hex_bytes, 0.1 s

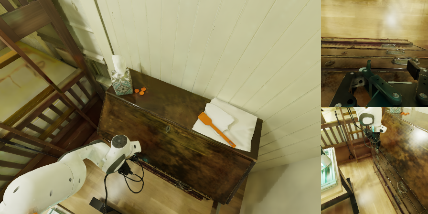R -208 966 170, -5 100 -5, -90 -3 43, 76. Camera 1021, 0 86 51, 100 0 0

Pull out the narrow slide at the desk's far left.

81096983F7F877C82A23A
